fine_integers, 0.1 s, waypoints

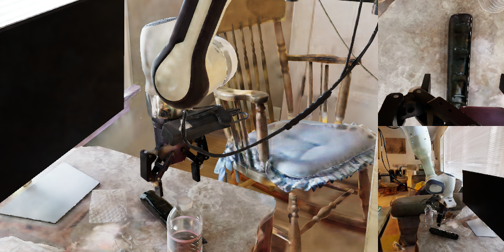R 499 57 111, -13 9 -99, 55 84 0, 88. Camera 182 783 702, 33 -81 -49, -93 -37 0
49883,5740,11123,-8547,-28672,-739,8820

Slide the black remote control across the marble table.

51071,5642,9156,-8902,-28676,-686,8820
